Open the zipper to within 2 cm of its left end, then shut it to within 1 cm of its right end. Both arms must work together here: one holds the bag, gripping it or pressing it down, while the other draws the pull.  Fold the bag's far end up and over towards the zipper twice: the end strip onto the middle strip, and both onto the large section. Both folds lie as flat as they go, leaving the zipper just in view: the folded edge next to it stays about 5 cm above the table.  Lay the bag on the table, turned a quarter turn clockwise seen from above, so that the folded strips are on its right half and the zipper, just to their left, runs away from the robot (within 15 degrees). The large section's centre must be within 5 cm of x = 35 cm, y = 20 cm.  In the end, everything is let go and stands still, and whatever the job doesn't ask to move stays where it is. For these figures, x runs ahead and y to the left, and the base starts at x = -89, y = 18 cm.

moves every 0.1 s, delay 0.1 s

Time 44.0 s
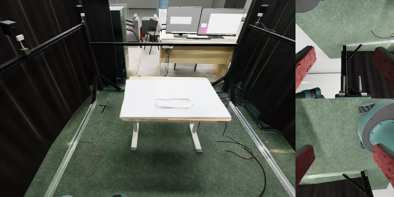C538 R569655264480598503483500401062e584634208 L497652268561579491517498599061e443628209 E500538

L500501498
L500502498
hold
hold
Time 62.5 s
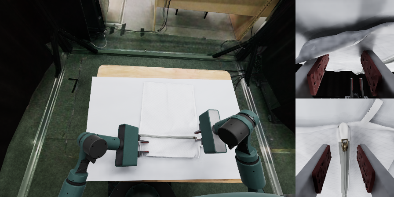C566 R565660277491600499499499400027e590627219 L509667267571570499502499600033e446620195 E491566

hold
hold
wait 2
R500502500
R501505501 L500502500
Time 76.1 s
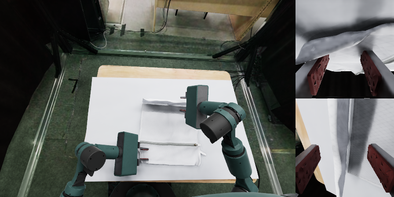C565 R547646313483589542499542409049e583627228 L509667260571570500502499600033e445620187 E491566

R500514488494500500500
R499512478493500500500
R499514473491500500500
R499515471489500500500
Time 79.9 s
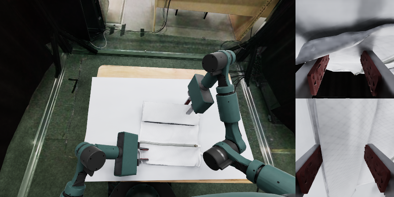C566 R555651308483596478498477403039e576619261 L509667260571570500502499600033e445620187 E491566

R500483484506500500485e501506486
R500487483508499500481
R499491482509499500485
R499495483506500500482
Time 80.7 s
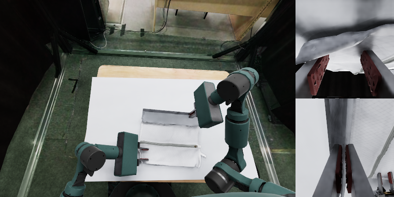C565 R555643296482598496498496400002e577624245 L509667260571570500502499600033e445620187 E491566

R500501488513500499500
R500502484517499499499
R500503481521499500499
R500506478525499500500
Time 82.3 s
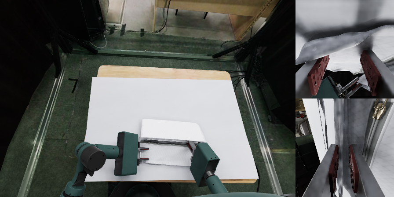C566 R555659272484559579499580440010e628603177 L509667260571570500501498600033e445620187 E491566

R500498487
R499490483
R500484481
R500490488
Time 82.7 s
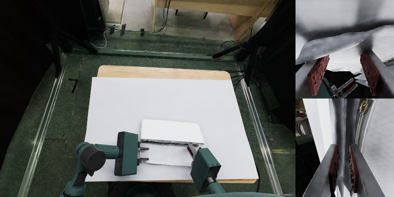C566 R554655266484559579500580440010e629600175 L509667260571570500501498600033e445620187 E491566

R500498497
hold
hold
R501493499 L498501503500504501500
R503486498 L495502506500507503500
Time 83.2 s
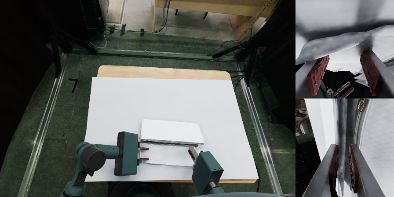C566 R554653265484559579499580440010e630598173 L509667260571570498503499600033e445620190 E491566

R505482498 L493501509500510503500
R506480498 L491501511501511503500
R509482500499500500506 L490501514501513504500
R512485502499500500506 L489501514501514505500
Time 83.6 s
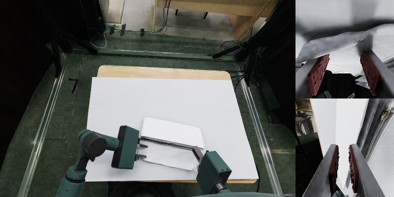C566 R557645264484560579499580440013e632594172 L507667263567573487520499598033e444622201 E491566

R516486503500500501520 L488500516502514505500
R519487503500500500517 L487501516502515505500
R519488503500500500524 L486501517503516505500
R519489504500500500518 L486501518503516505500
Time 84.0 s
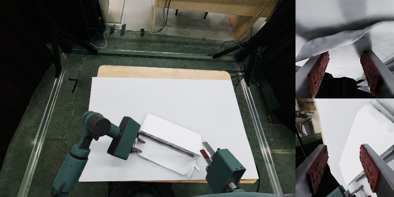C566 R564639266484559579499580440044e638589171 L502667270557579475542498591033e441621217 E491566

R515492503499500500516 L485501519503517506500
R511495502499500500510 L484500520504517506500
R506498501 L483500521504517505500
R502500500 L484501521504517505500
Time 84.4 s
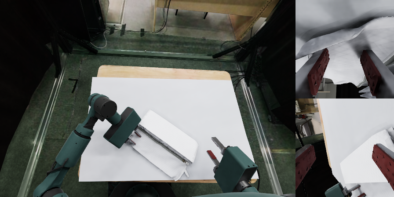C566 R569637267484560579499579439060e642586172 L495668277543584466564498577033e438618233 E491566

L483501521505517505500
L483501521505517505500
L483501521505517504500
L483500522506516504500
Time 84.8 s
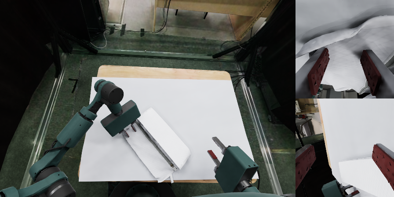C566 R569637267484560578499579439060e643586172 L488668286526589463583499555033e435611247 E491566

L482501522506516504500
L482501522506516504500
L483501522506515503500
L483501521506514503500
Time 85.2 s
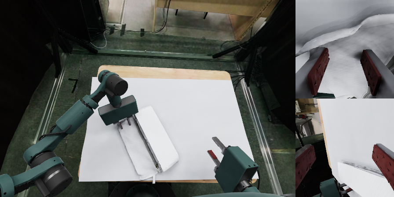C566 R569637267484560578499579439060e643586172 L481668294515593466593499537033e433607255 E491566

L483501521507513502500
L483501521507513502500
L484501520506512502500
L485502520506511501500
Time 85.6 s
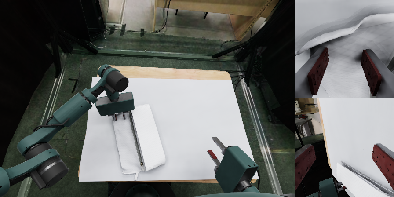C566 R569637267484560578499579439060e643586172 L475668302506596473598499518033e430604260 E491566

L485502518506510501500
L485502517505510501500
L486502517505509501500
L487501516505508500500
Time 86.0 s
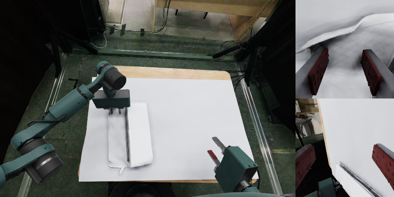C566 R569637267484560578499579439060e643586172 L469668310501598481600499503033e426602263 E491566

L488502515505508500500
L488502514504507500500
L490502512504506500500
L491502511504505500500
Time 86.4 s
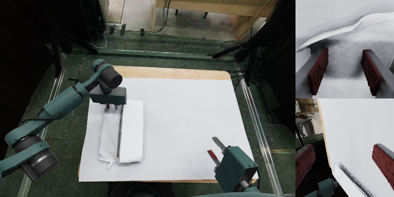C566 R569637267484560578499579439060e643586172 L464669315500599487600499492033e423602264 E491566

L492502509503504500500
L492502508502504500500
L495502505
L499502501
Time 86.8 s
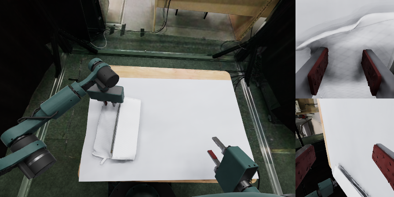C566 R569637267484560578499579439060e643586172 L462669319499600491599500486033e421602265 E491566

hold
hold
L500500498500498500500
L501499496
L501501493500497500500
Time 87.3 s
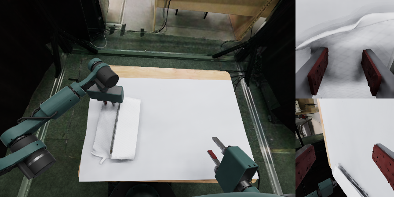C566 R569637267484560578499579439060e643586172 L461669319499600492599500487033e421603264 E491566

L502501491500497500500
L502501490500497500500
L502501489499497499500
L503502489499497499500
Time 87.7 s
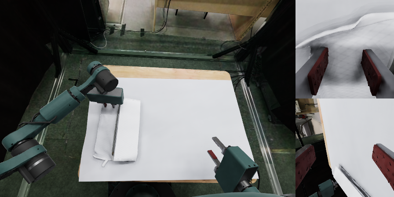C566 R569637267484560578499579439060e643586172 L462669315499600492600500492033e420605261 E491566

L503502489500497500500
L503501488500497500500
L502501488499497500500
L502502490
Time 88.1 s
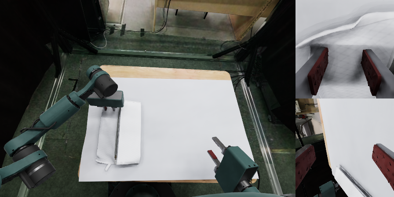C566 R569637267484560578499579439060e643586172 L463669311500600492600500496033e420608258 E491566

L502501491500498500500
L502501492
L502502493
L501501496
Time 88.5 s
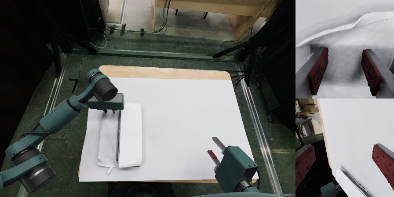C566 R569637267484560578499579439060e643586172 L463669308500600492600500498033e420610256 E491566

L501501497
L500501498
hold
hold
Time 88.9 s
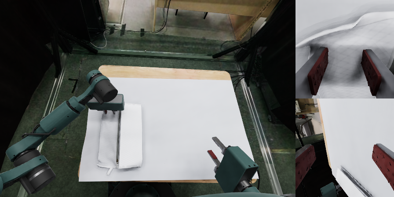C566 R569637267484560578499579439060e643586172 L463669308500600492600500498033e420610256 E491566

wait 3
L501502502
L500503505
L500502508
L500501510
L499501512500498500500
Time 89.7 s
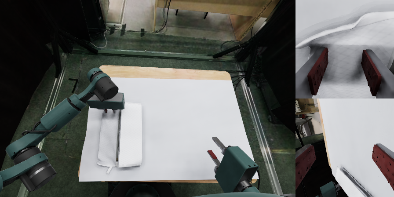C566 R569637267484560578499579439060e643586172 L463669311500600491600500498033e421608258 E491566

L499501513
L499501512
L499501511
L499502509
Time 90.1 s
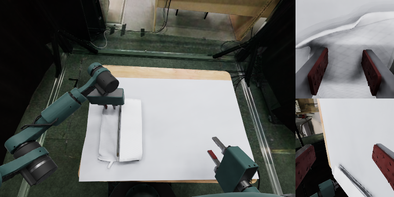C566 R569637267484560578499579439060e643586172 L463669315500600491600500498033e422605261 E491566

L500501508
L500501504
hold
hold
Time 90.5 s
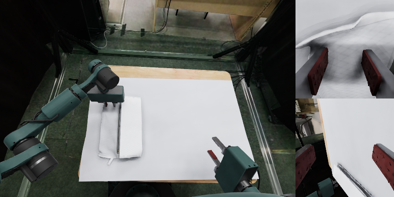C566 R569637267484560578499579439060e643586172 L462669317500600491600500499033e422604263 E491566

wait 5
L500492499
L499481499
L498475498
L498472497
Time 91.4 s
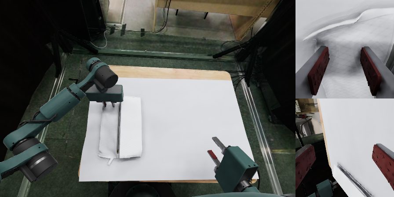C566 R569637267484560578499579439060e643586172 L461663317499600491600501499033e421604263 E491566

L496472494500500499509
L494474491500500499509
L490476488500500500522
L489476486499500500518
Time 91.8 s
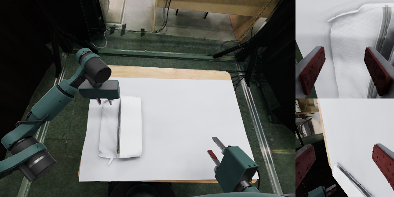C566 R569637267484560578499579439060e643586172 L458651314500600492600500499053e420604262 E491566

L490481488499500500517
L492486490500500500511
L496493494
L500499498
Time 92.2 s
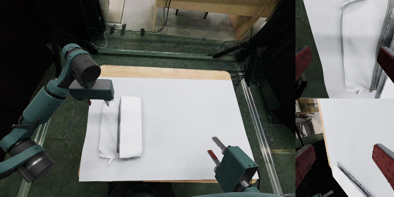C566 R569637267484560578499579439060e643586172 L454645309499600491600501499070e419606261 E491566

hold
hold
hold
hold
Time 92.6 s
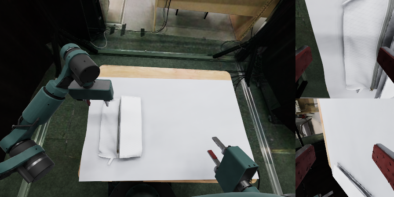C566 R569637267484560578499579439060e643586172 L454645309499600491600501499070e418606261 E491566

hold
hold
hold
hold
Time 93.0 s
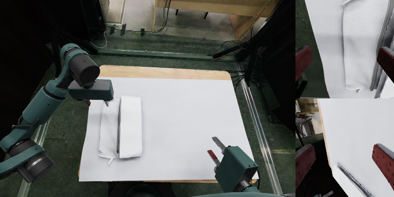C566 R569637267484560578499579439060e643586172 L455645309499600491600501499070e418606261 E491566

hold
hold
hold
hold
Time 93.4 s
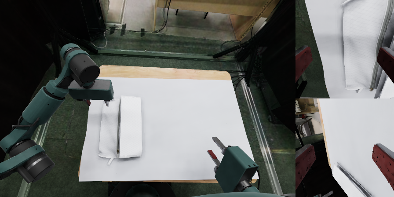C566 R569637267484560578499579439060e643586172 L455645309499600491600500499070e418606261 E491566

done
